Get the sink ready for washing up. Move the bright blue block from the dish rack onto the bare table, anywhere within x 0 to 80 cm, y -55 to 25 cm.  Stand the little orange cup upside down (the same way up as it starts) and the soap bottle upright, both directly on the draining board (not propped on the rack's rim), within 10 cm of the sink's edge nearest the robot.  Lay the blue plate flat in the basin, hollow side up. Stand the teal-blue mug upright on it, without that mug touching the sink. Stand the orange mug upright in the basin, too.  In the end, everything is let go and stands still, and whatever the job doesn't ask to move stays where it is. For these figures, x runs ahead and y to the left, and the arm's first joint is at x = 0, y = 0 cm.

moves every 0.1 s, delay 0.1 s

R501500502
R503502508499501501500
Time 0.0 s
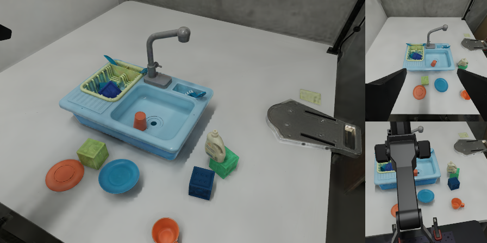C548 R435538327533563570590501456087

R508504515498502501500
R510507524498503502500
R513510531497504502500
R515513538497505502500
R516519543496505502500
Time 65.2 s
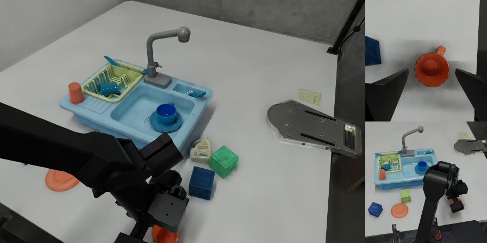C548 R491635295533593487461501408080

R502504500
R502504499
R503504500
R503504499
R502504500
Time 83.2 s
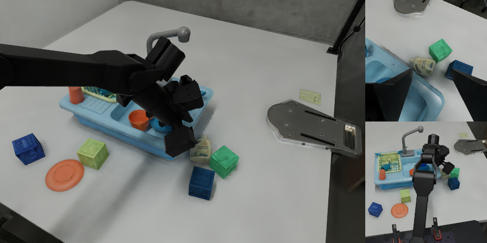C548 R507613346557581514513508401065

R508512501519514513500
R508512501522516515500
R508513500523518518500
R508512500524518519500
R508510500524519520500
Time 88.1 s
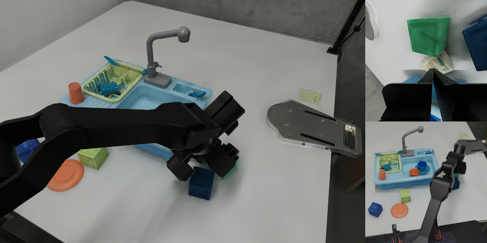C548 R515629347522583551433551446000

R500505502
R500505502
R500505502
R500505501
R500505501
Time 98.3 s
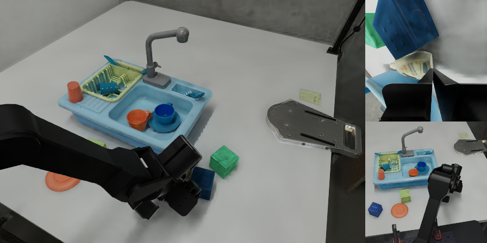C548 R493638329520583553436552443000

R492499492498500499500
R492500493497500499500
R492502493496501500500
R496501496
R495501496498500500500
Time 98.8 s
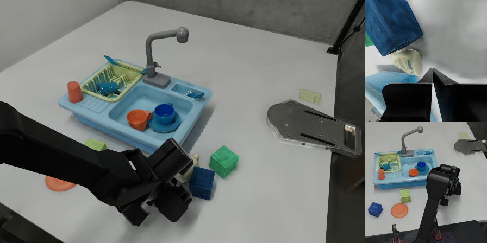C548 R489639325521586547435548441000

R492502494497500500500
R495502496
R495502496498500500500
R494501494497500500500
R495501495
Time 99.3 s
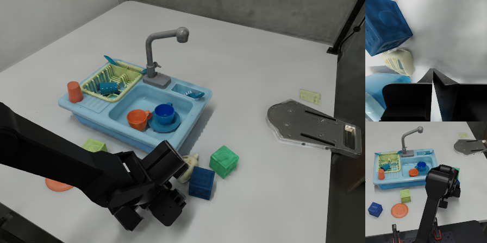C548 R486641322520588544435545439000

R496501496498500500500
R494502494497500500500
R495501496
R495503495497500501500
R495502495497500501500
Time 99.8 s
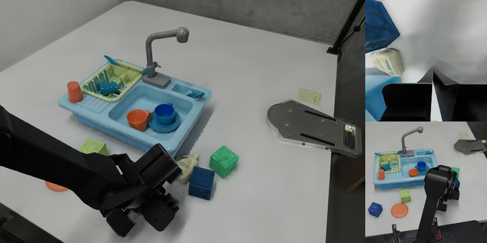C548 R483643319519590539434541437000

R495502495
R496502496498500500500
R495503496498500501500
R495501495497500501500
R494501495
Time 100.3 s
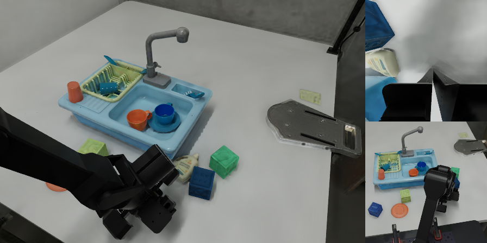C548 R481643317519591536434539436000

R494501494498500501500
R495503495498500501500
R495503496
R495501496498500501500
R494502494
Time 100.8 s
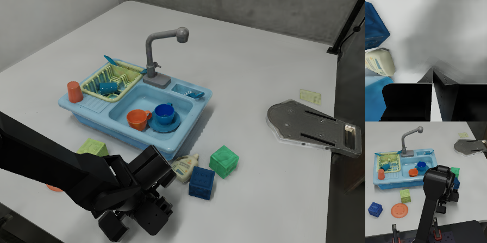C548 R479643316519592533434537435000

R495501494498500501500
R496500496
R496500496498500501500
R497501496
R496501496498500501500
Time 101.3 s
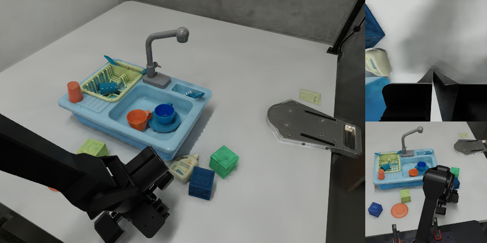C548 R478643314518594531433534434000

R496501496
R495502495498500501500
R495502495
R496501496498500501500
R497501497
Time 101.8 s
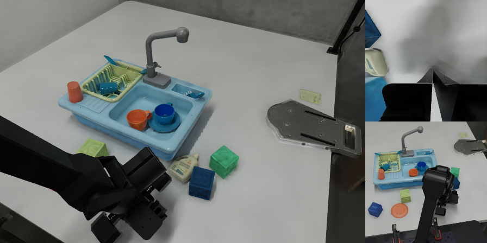C548 R476643312518594529433533433000

R498503499
R499502499
hold
R500500500
hold
hold
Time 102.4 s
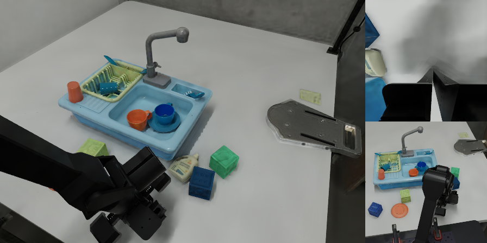C548 R476643312517595528433532433000

hold
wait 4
R504486504503501499500
R507472508506502499500
R512475512507502498500
R513486514506501498500
